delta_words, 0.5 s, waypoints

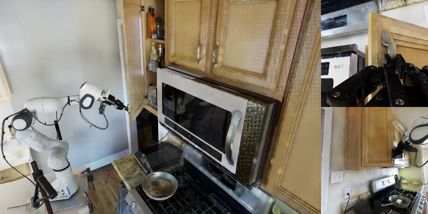R -260 632 1380, 79 59 17, -20 -1 98, 13. Camera 1243, -1 41 91, 100 1 0

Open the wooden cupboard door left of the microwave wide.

R left 90 away 60 cw 13 tipright 1 close 13
